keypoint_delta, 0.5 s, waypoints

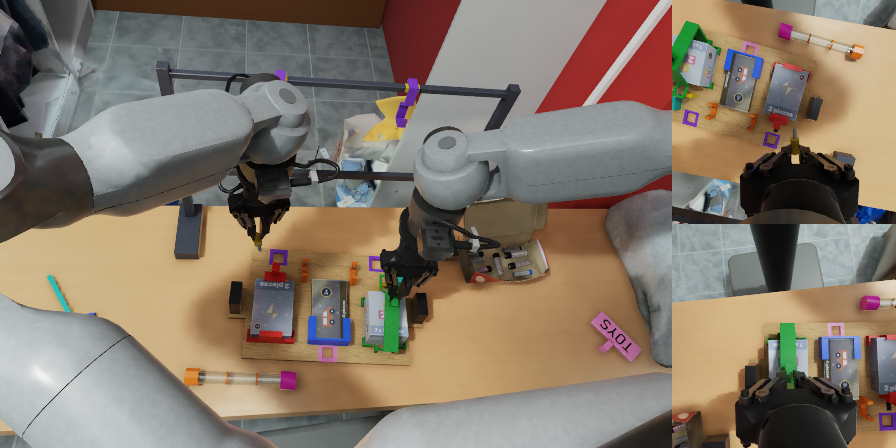R 209 768 369, 0 99 -13, -100 0 0, 12. L -34 725 446, -3 100 1, -96 -2 -27, 12. Camera 873, 11 83 55, 99 -14 0

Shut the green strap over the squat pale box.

R500516521495499498504499498 L500500500511500503488500497
